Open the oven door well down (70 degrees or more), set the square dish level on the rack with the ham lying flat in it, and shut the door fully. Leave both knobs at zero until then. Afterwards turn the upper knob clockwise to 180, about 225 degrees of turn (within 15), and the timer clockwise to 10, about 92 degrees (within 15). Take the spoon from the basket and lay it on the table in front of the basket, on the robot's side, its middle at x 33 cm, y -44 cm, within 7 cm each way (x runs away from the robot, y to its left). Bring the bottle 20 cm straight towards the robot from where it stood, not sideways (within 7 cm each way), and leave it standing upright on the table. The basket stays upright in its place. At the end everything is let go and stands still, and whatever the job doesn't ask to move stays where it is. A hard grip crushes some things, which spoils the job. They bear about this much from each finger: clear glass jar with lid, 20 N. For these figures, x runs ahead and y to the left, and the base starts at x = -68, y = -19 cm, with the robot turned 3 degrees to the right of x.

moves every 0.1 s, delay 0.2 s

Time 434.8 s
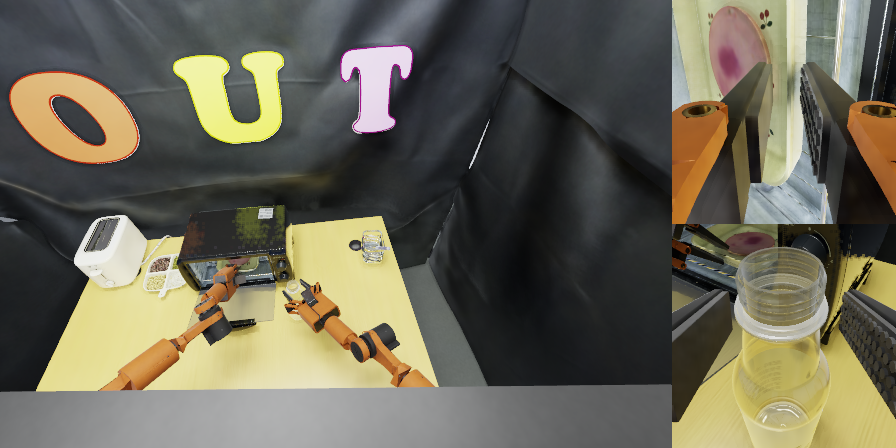C548 R468704367443542571578499563055e569648256 L413726396492568573507574433014e394647265 E500548

hold
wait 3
R500501500499500500495
R500500500500500500495
R500500500500500500494
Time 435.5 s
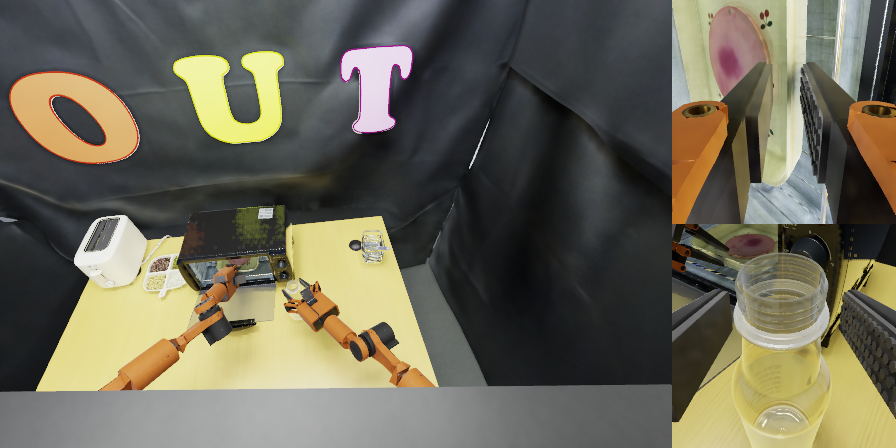C548 R467704367443542571578499563054e568647257 L413726396492568573507574433014e394647265 E500548

R500501500500500499494
R500500500500500500494
R500501500500500500494
R500501500500500500494
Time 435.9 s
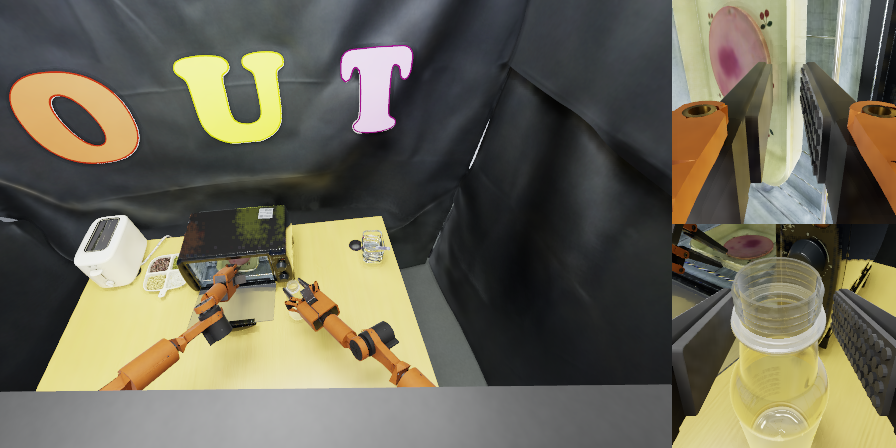C548 R467704368443541571578499562045e568647257 L413726396492568573507574433014e394647265 E500548

R499500500500500500494
R500500501500500500494
R500500499500500500494
R500501500500500500495
